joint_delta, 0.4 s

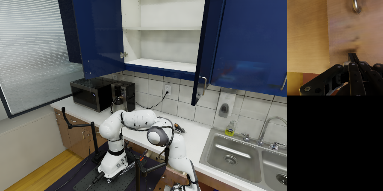R joints -81 68 -12 -100 67 101 -71, 162 -405 60, 81 40 -44, 49 -3 87, 0. Camera -631 -622 1138, 78 49 -39, 53 -85 0

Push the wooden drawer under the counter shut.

R502515525518519522490499
